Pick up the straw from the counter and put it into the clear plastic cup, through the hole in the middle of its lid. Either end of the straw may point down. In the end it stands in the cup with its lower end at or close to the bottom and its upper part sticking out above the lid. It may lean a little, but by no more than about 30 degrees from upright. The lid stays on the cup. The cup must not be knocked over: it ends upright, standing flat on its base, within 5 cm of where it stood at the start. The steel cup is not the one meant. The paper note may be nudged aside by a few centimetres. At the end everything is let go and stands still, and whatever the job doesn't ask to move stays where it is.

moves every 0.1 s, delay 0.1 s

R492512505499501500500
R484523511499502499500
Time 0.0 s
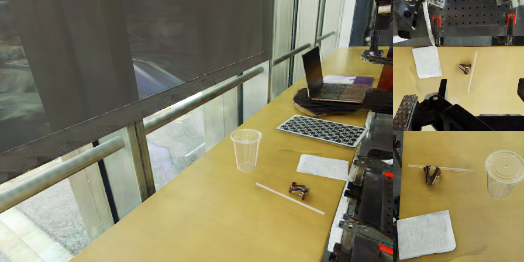C523 R583513376508600501442505419087e674425308

R477533515498503499500
R472540519498504499500
R470543520498504499500
R469542521497505499500
R469541521497505499500
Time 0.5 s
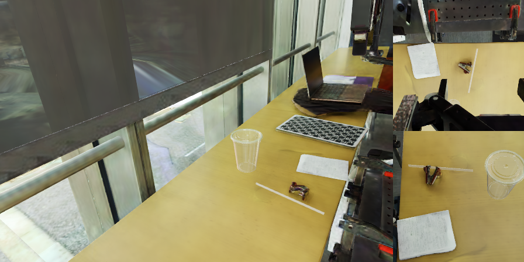C523 R576526380509600499441505420087e664423316

R469539521497505499500
R469538522497505499500
R469539521497506500500
R469541521497506500500
R470541521497506500500
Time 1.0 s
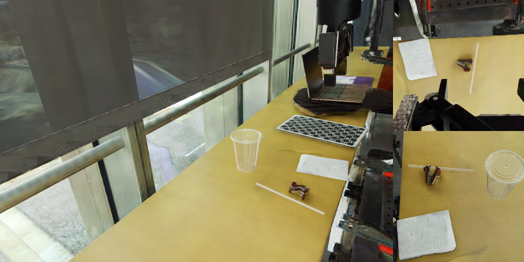C523 R567541386511599496437504422087e649422327

R471543520497506499500
R471543520497506499500
R472544519497506499500
R473545519497506500500
R474546518496506500500
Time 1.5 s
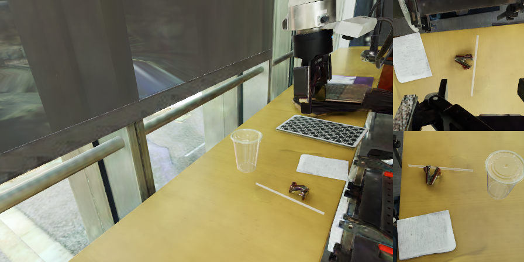C523 R560557390512599493434503425087e635426338

R476544517497506500500
R480533515497506500500
R482528513498505500500
R484523511499504501500
R486520510499504501500
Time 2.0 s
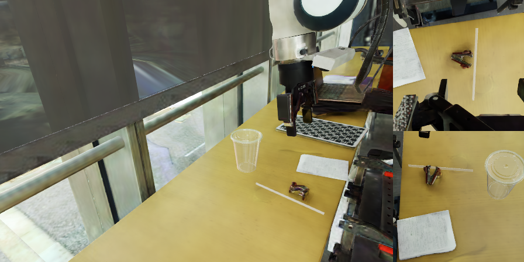C523 R556570393514598489431501427087e624431346

R488518509500503501500
R489516508500503501500
R490513508500503501500
R490511508500503501500
R490510508500503501500
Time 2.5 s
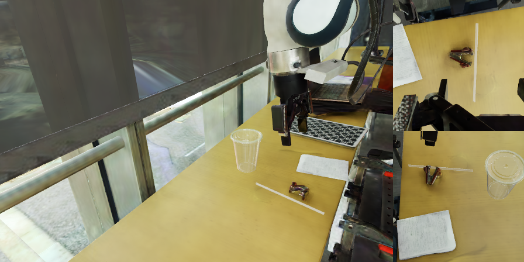C523 R554576394514598488430501428087e620434349

R490510508500503501500
R491509507500503501500
R492507507500503501500
R492504506
R493502506
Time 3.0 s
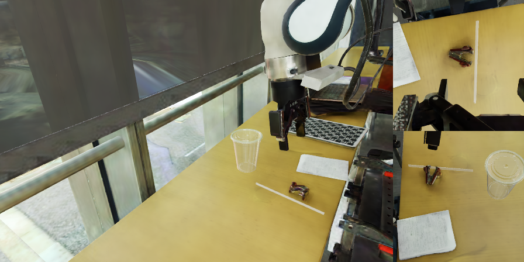C523 R553579395514598488430501429087e618436351

R493500506
R493500505
R494500505
R495500505
R497501503
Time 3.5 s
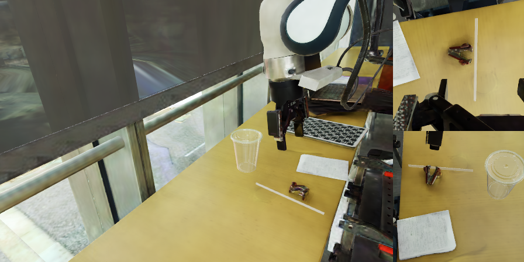C523 R552579396513598488429501430087e618436351

R498501502
hold
hold
hold
hold
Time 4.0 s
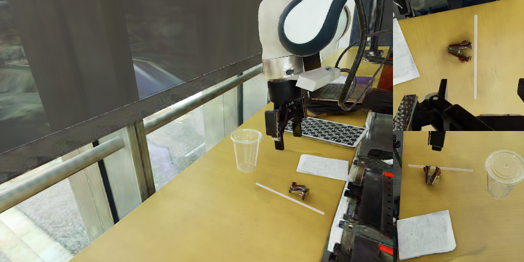C523 R552579396513598488428501430087e617437352

hold
R496513501500500500482
R492528502500500500482
R490537503500500500484
R488547503499500500476
R486551503499500500482
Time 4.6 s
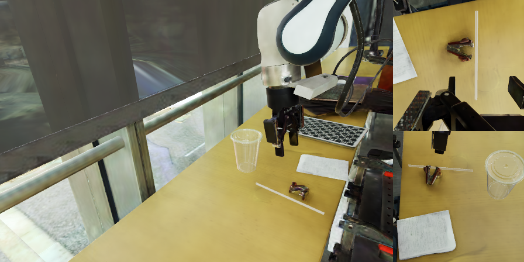C523 R550587397512599488428501431067e613441355

R485548503499499500484
R486548503500499500477
R488545502500499500482
R489541502500499500485
R491532501500499500495
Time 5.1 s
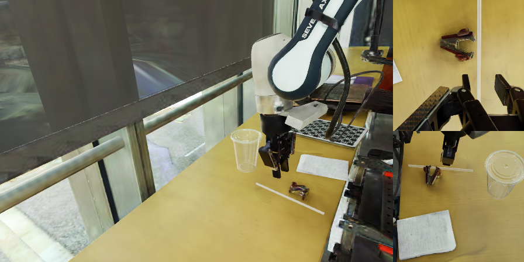C523 R548604398512598487428500431033e605451361

R492527500
R494522500
R495518499
R495512499
R496510499
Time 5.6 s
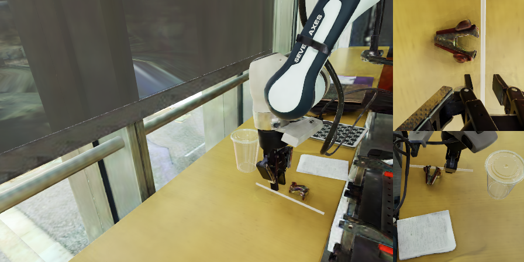C523 R547612399513598487428500431033e601458364

R496509498
R496509498
R497510498
R497510498
R497510498
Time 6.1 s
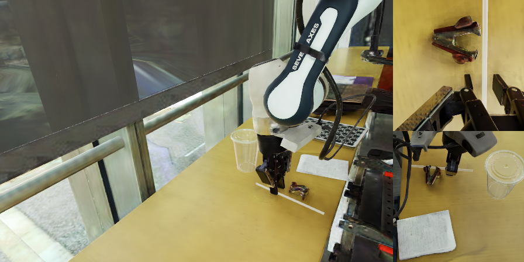C523 R547616399512598487428500431033e600460365

R497507498
R497505498
R500500500500500500500
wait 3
R500500500500500500495
R500500500500500500495
hold
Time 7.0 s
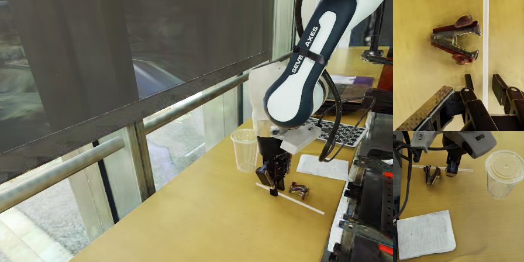C523 R546616399512598487427500431028e599461365

hold
hold
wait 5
R501500499500500500472
R501500499500500500472
R501500499500500500475
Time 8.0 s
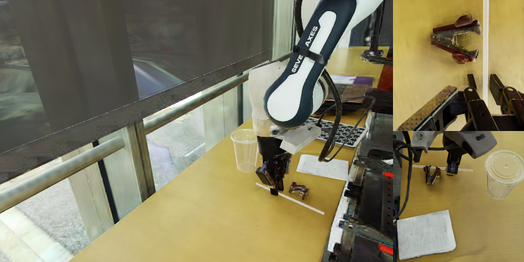C523 R546616399512598487427500431015e599461365

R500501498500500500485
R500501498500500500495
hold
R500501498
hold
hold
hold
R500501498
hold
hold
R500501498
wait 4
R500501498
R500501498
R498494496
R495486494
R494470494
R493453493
